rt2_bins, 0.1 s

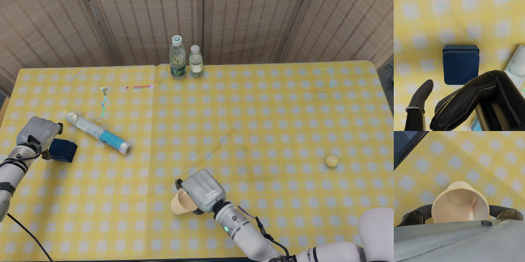R 328 20 104, -19 50 -85, 79 58 17, 67, tips -17 87 131, -25 143 137, -30 87 92, -42 91 72, -59 88 68. L 503 449 93, -1 -4 -100, 99 -16 0, 74, tips 9 79 133, 24 141 140, 32 81 94, 39 80 74, 53 87 60. Camera 204 -10 872, 40 1 -92, -1 -100 -1

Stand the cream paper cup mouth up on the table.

0 128 128 128 128 128 128 98 128 128 128 128 128 128 128 128 128 128 128 128 128 128 128 129 130 128 131 128 128 58 128 128 128 128 128 128 128 128 128 128 128 128 128 128 128
